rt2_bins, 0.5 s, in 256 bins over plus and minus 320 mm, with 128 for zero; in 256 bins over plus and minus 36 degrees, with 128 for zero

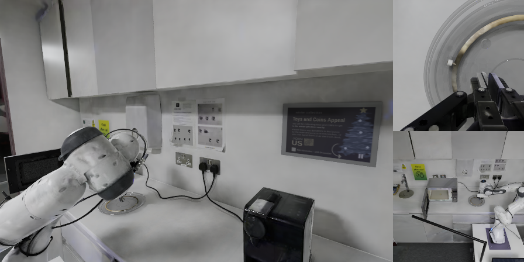R 179 -430 62, 0 -9 -100, 100 -9 1, 10. Camera -759 83 554, 63 -77 -13, -78 -63 -1

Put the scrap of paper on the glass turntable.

0 139 125 117 128 129 139 255
